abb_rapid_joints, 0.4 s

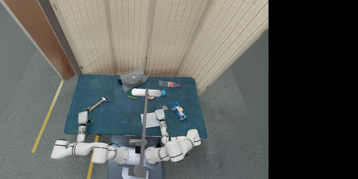R joints 24 -95 10 -108 -56 78 -68, 373 -190 104, 16 38 -91, 91 29 28, 66, tips -38 85 129, -53 141 138, -39 80 76, -54 83 61, -64 75 55. L joints -5 -64 -4 -99 77 84 5, 324 417 192, 51 -40 -77, 86 21 46, 105, tips -2 57 150, 11 154 149, 18 84 88, 28 75 77, 50 74 67. Camera -84 33 1412, 49 0 -87, 2 -100 1
T_ROB_R: MoveAbsJ [24.3,-94.8,9.6,-107.6,-56.0,77.6,-68.5], vmax, fine, tool0;
T_ROB_R: g_MoveTo 65.9;
T_ROB_R: Set_thumb [-38.4,85.0,129.4];
T_ROB_R: Set_index [-53.3,141.1,138.1];
T_ROB_R: Set_middle [-39.0,79.6,75.8];
T_ROB_R: Set_ring [-53.6,82.6,61.1];
T_ROB_R: Set_little [-64.4,74.8,55.0];
T_ROB_L: MoveAbsJ [-5.4,-64.5,-3.7,-99.4,77.5,84.3,4.8], vmax, fine, tool0;
T_ROB_L: g_MoveTo 105.0;
T_ROB_L: Set_thumb [-1.6,56.7,150.1];
T_ROB_L: Set_index [10.8,153.7,148.8];
T_ROB_L: Set_middle [17.8,84.1,88.2];
T_ROB_L: Set_ring [28.4,75.2,77.5];
T_ROB_L: Set_little [50.0,74.0,67.4];

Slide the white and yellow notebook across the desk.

T_ROB_R: MoveAbsJ [27.6,-102.3,10.8,-99.7,-53.5,76.6,-69.4], vmax, fine, tool0;
T_ROB_R: g_MoveTo 62.0;
